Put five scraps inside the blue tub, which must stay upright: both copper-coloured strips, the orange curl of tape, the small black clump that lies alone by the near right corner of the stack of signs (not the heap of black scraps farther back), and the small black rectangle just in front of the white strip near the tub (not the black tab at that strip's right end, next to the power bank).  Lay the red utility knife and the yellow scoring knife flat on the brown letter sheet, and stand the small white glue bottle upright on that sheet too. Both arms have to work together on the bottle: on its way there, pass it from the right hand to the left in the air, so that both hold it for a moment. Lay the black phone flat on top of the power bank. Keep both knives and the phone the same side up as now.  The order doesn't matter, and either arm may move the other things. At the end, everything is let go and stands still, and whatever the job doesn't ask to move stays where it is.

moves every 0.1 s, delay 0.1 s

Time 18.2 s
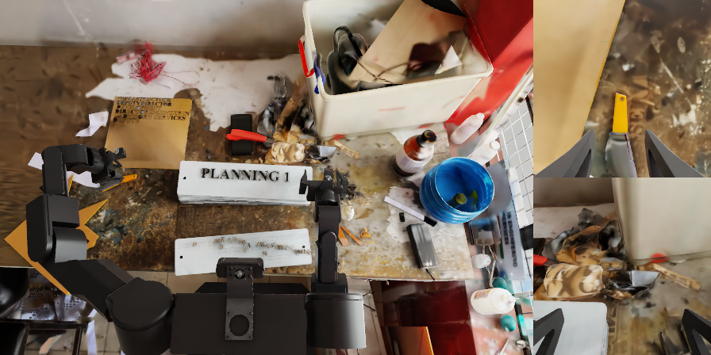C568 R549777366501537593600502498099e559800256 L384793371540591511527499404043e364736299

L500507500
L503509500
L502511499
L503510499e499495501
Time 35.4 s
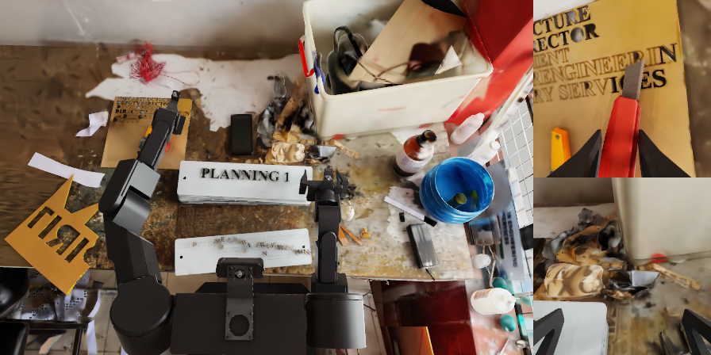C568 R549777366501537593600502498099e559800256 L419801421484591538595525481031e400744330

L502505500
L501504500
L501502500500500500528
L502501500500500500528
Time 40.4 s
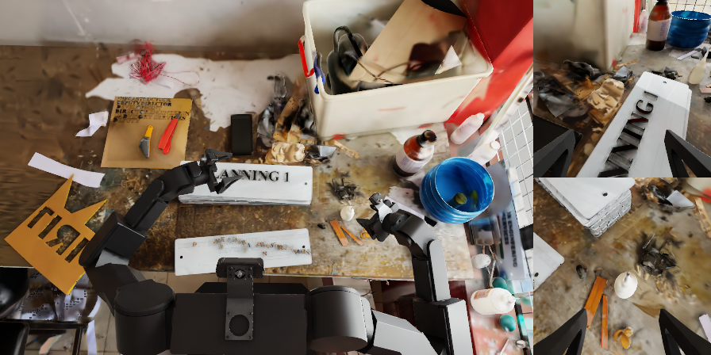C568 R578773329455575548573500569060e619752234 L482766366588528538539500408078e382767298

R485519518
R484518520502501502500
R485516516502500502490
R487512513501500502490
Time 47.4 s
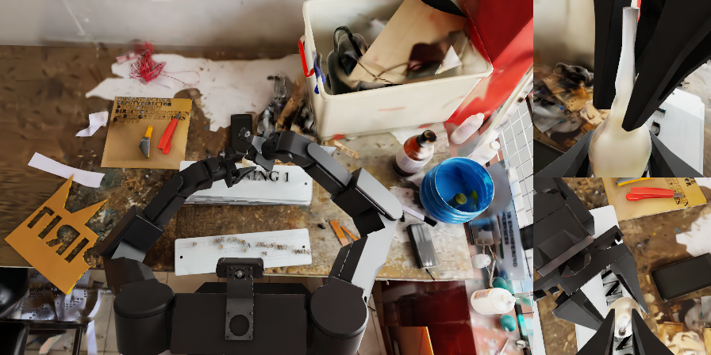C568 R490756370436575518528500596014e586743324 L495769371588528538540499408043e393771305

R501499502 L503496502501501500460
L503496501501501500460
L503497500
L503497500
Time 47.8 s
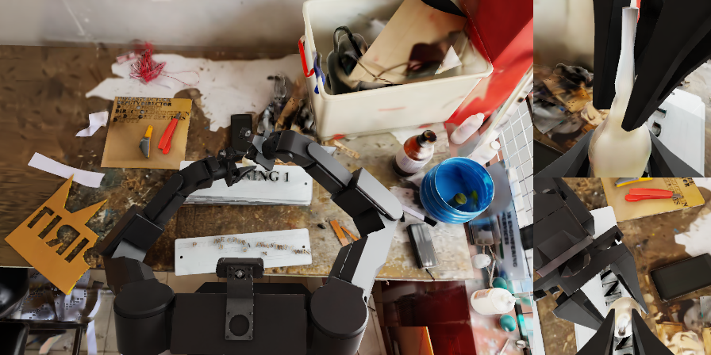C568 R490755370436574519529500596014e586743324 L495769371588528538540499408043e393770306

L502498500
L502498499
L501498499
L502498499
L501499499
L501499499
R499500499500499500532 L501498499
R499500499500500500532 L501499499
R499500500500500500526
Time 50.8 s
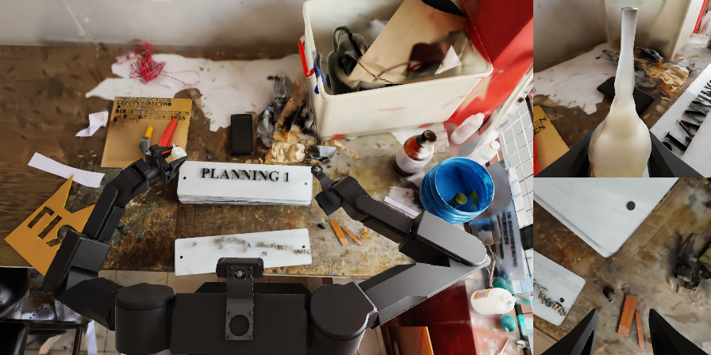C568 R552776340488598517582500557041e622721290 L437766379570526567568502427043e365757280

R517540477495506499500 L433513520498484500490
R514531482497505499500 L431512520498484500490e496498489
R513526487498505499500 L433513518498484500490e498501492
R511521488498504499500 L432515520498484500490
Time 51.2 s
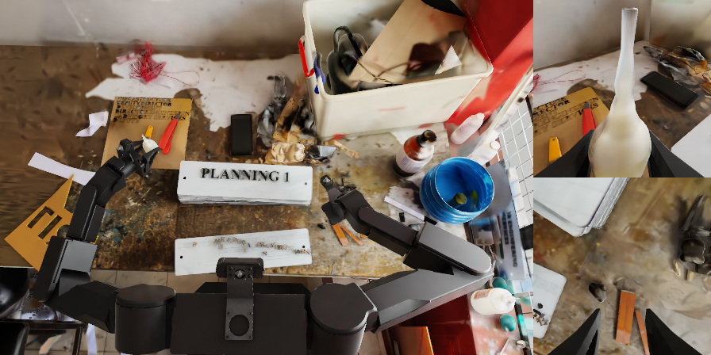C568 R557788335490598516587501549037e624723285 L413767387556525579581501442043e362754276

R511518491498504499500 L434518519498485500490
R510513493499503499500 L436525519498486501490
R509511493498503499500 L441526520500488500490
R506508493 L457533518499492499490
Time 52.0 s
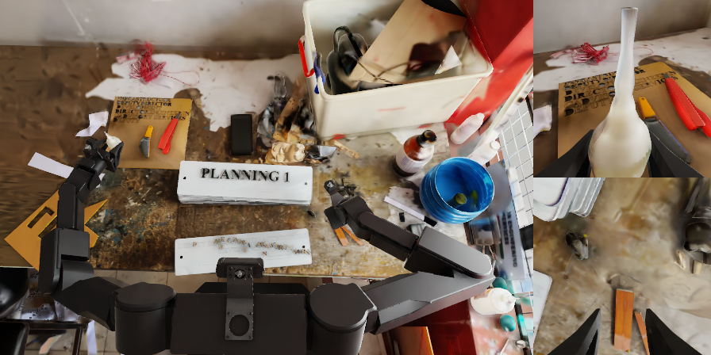C568 R560794333491598516589501545037e624724283 L379786398537526589592502461043e364755281

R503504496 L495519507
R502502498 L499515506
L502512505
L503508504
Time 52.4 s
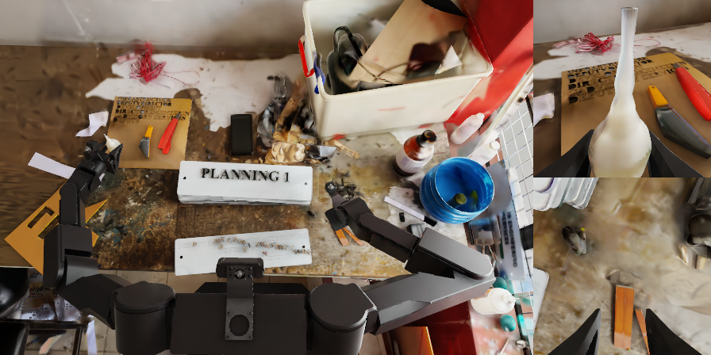C568 R560795332491598515589501545037e625724282 L376792400536526590593501463043e366755284

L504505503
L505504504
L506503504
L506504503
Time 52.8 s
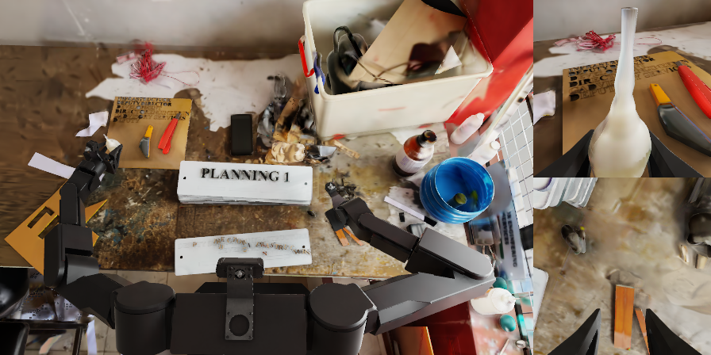C568 R561795331491599515590501545037e625724282 L375793400535527590593501463043e366756285

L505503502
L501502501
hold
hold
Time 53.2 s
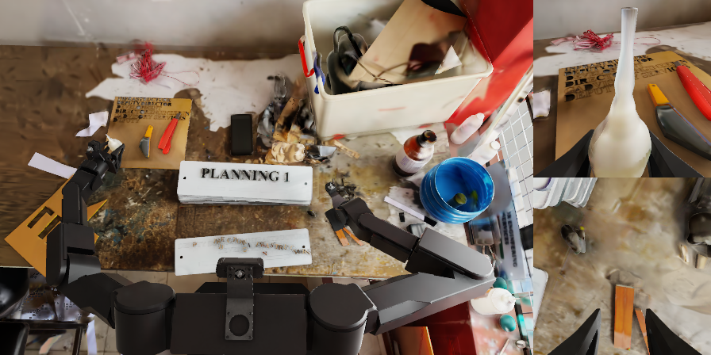C568 R561795331491599515590501544037e625724282 L377794400536526590593500463043e367756286

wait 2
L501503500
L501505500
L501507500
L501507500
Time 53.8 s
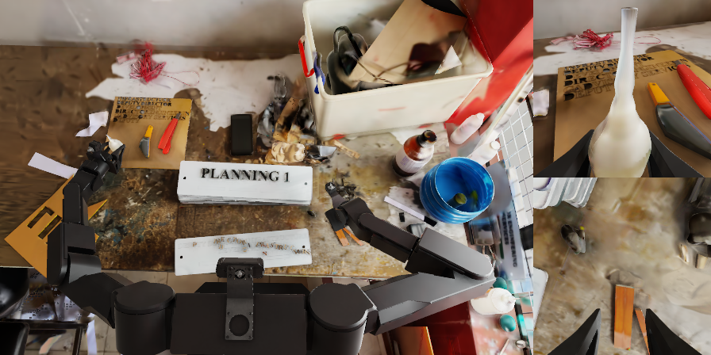C568 R561795331491599515590501544037e625724282 L377795400536526590593500463043e367756286

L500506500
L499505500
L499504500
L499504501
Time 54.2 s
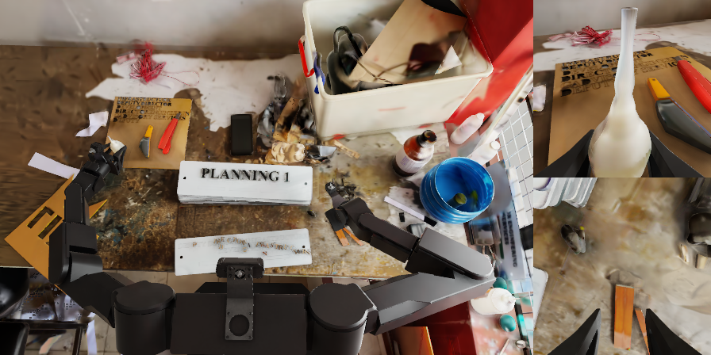C568 R561795331491599515590501544037e625724282 L377797400536526590593500463043e368757287

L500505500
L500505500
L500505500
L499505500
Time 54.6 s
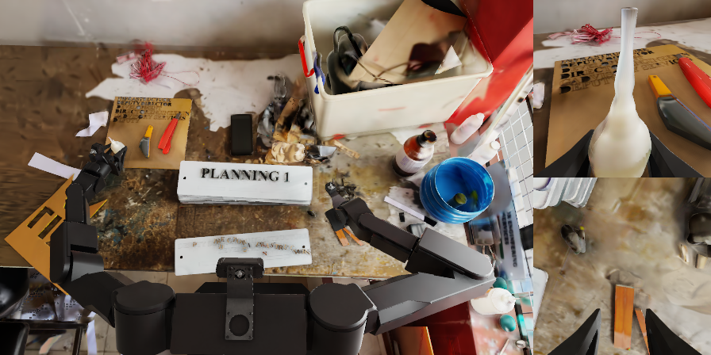C568 R561795331491599515590501544037e625724282 L377799401536526590593500463043e368757288

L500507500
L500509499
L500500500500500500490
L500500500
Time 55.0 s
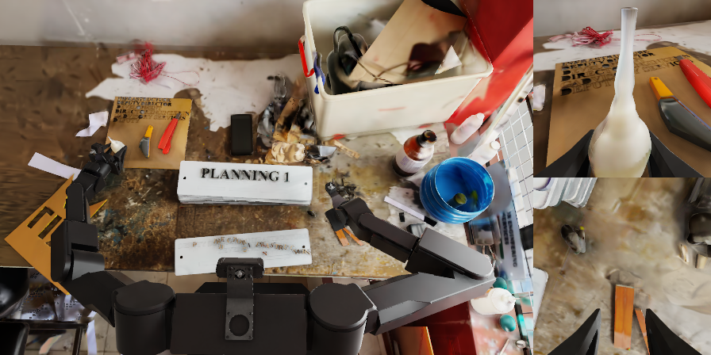C568 R561795331491599515590501544037e625724282 L377799401536525590593501463043e369757288

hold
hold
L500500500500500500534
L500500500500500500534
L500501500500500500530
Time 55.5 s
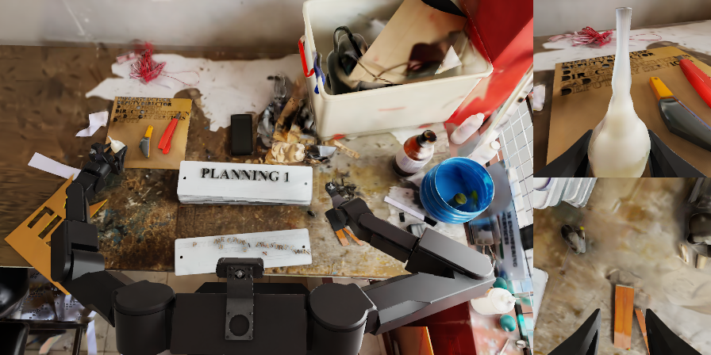C568 R561795331491599515590501544037e625724282 L377799401536525590593501463055e369757289

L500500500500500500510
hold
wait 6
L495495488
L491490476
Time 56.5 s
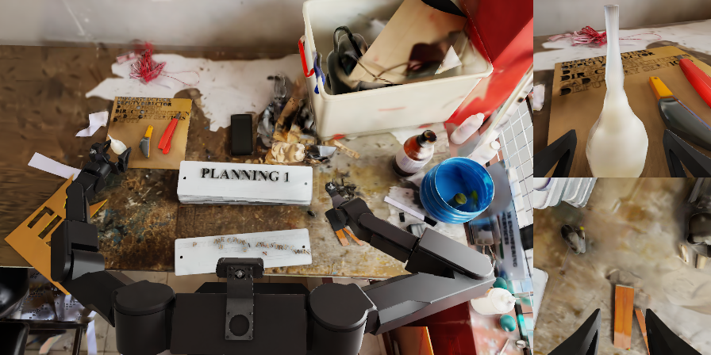C568 R561795331491599515590501544037e625724282 L377799401536525590593500463075e368757287

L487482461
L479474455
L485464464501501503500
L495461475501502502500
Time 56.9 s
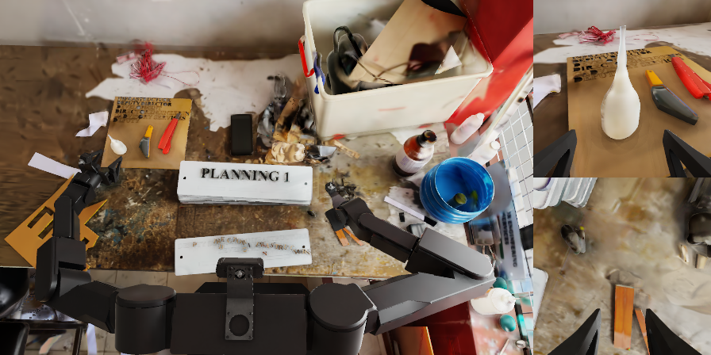C568 R561795331491599515590501544037e625724282 L371793389535526590593499464075e362754275

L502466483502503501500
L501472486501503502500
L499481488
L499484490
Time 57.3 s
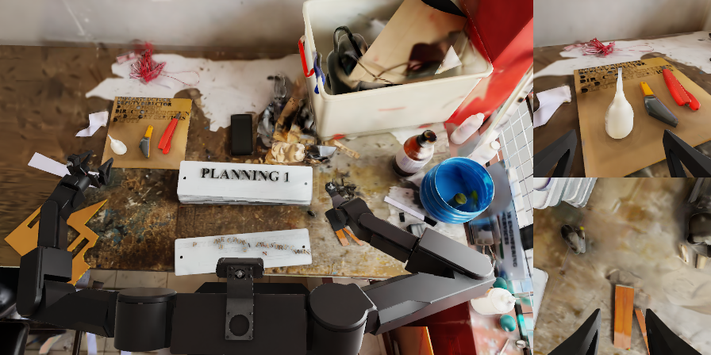C568 R561795331491599515590501544037e625724282 L370782383536525590593499463075e357748267

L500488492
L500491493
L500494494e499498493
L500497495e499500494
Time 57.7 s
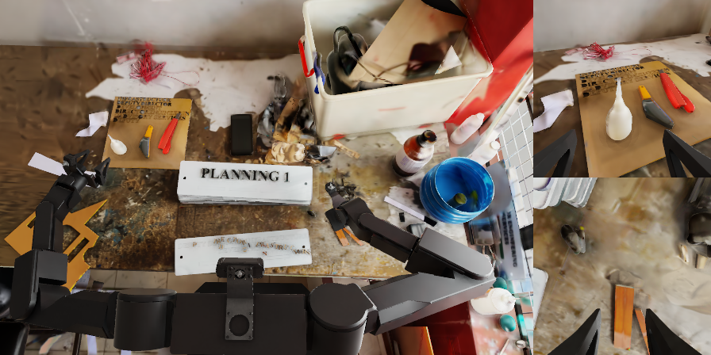C568 R561795331491599515590501544037e625724282 L369778382536525590593499463075e356745265

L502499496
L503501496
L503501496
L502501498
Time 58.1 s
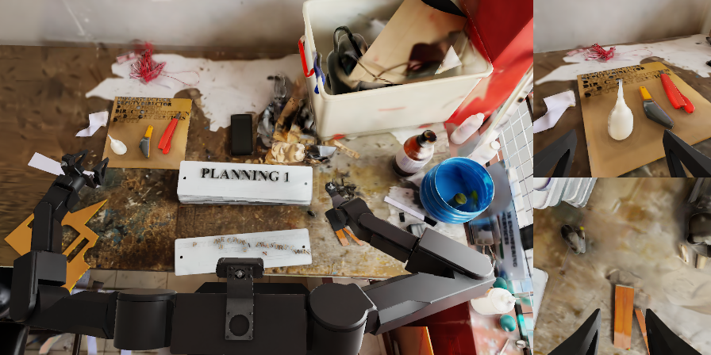C568 R561795331491599515590501544037e625724282 L369777381536525590593500463075e356745264

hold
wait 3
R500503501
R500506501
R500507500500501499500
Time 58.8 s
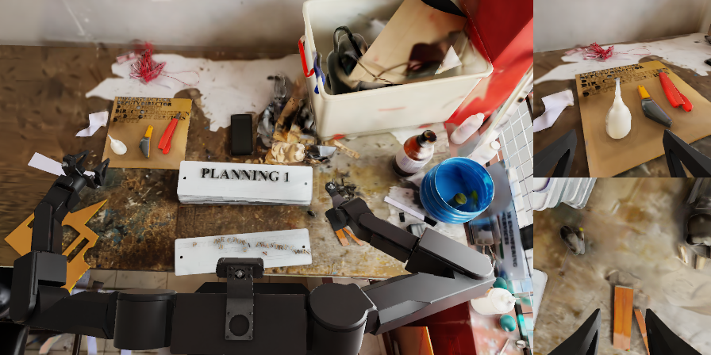C568 R561795332492598515590501544037e625724282 L369777381537525590593500462075e356745264

R498507499
R496508500500500501500
R496507500
R497508500499501500500
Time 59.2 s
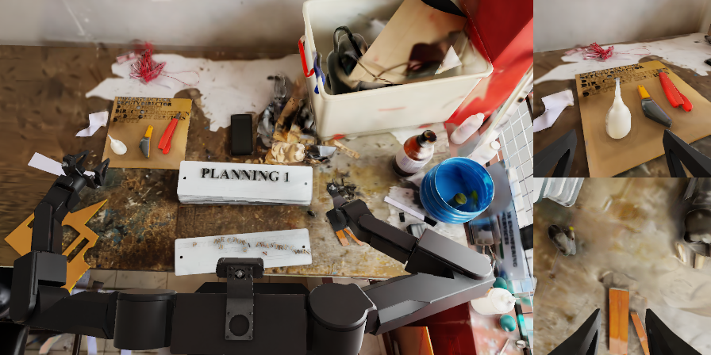C568 R562797332493598516591500543037e625724282 L369777381537525590593500462075e356745264

R495508501
R493508501
R492508501
R493509501500500501500
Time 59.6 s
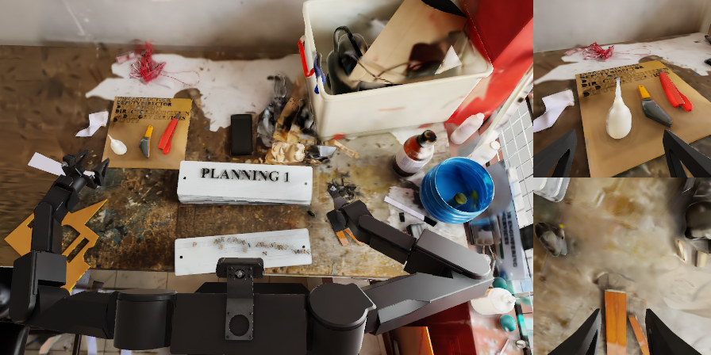C568 R563800332494599516591499541037e624725282 L369777381537525590593500462075e356745264

R493508501
R492508499
R492508501
R492508500
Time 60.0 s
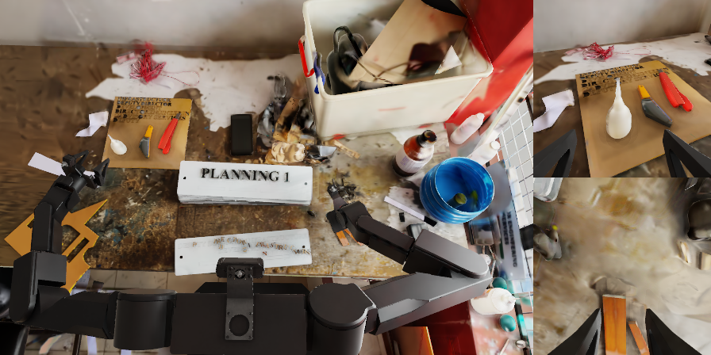C568 R563802332494598516592499540037e624727283 L369777381537525590593500462075e356745264

R492507500
R492506500
R493507501
R492507501
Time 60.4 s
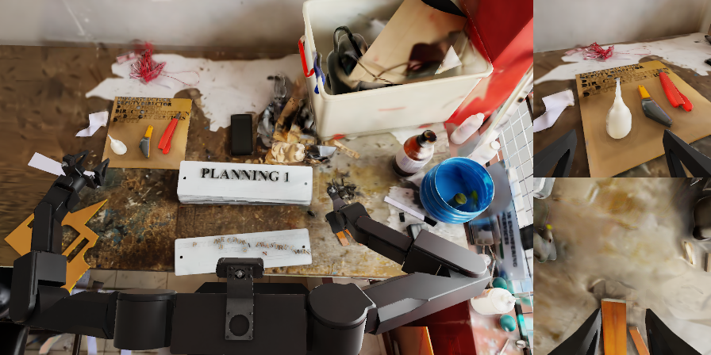C568 R563804332494599516592499540037e624727283 L369777381537525590593500462075e356745264

R492507500
R492507500
R492507500
R492507501
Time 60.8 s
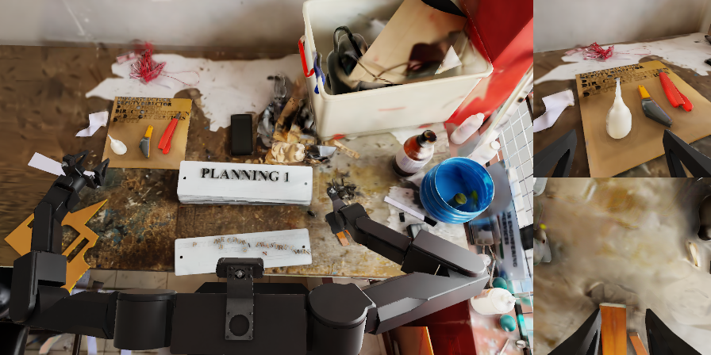C568 R563806332494599516592499540037e623728283 L369777381537525590593500462075e356745264

R500500500500500500500
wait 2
R498500501
R498500500500500500463
R498500501500500500463
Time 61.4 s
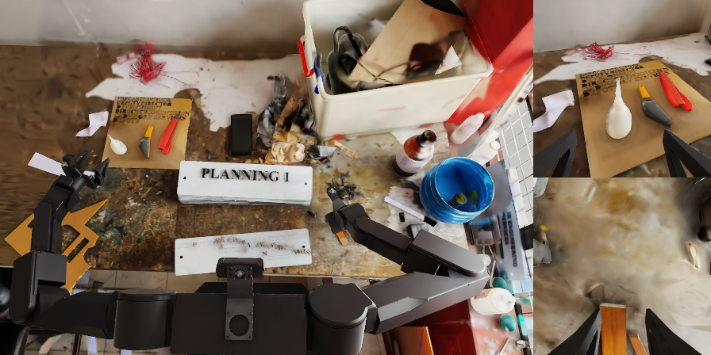C568 R563806332494598517592499540030e623728283 L369777381537525590593500462075e356745264

R498501501500500500478
R497501500
R497501500
hold
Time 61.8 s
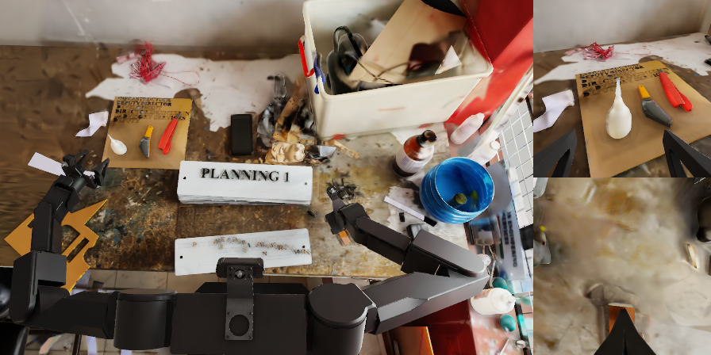C568 R563806332494598517592498539000e623728283 L369777381537525590593500462075e356745264

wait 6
R498497500500499501514
R499493500500500501510
R500492500500501501521
R499491501500501502513
R499492500499501502521
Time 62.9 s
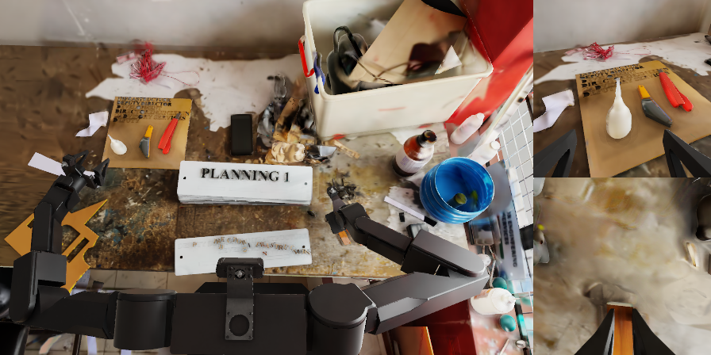C568 R563806332495599516592499539018e623728283 L369777381537525590593500462075e356745264

R499491502500501502515
R499491503501500502508
R500491504
R501491504
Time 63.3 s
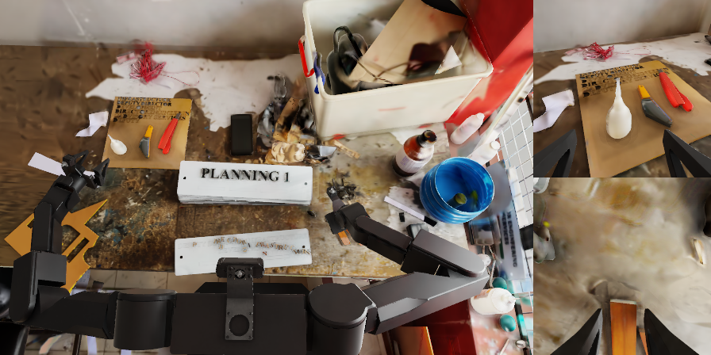C568 R563805331493599514592501539035e623728283 L369777381537525590593500462075e356745264

R501492504
R501492504
R502493503
R501495501
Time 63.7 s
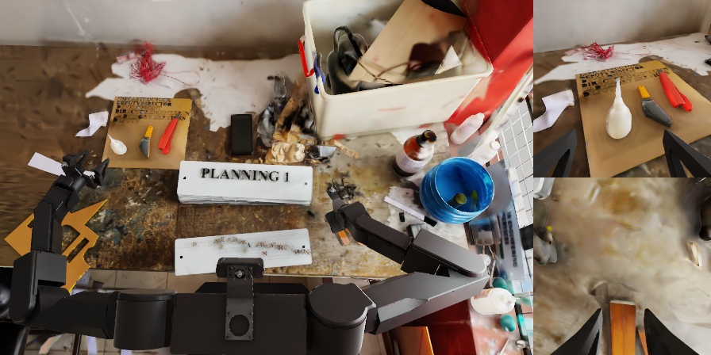C568 R563804332493599515592501539035e623728283 L369777381537525590593500462075e356745264

R500497500
R499498500
hold
hold
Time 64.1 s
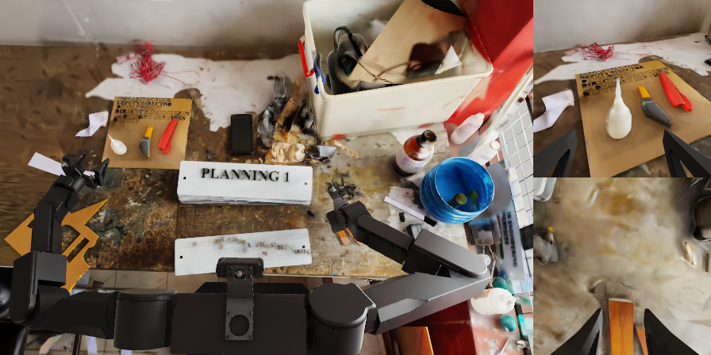C568 R563804332493599515592501539035e624727283 L369777381537525590593500462075e356745264

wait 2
R499503499
R499505498501499499500
R498506497
R498509496
R497511495
R498511496
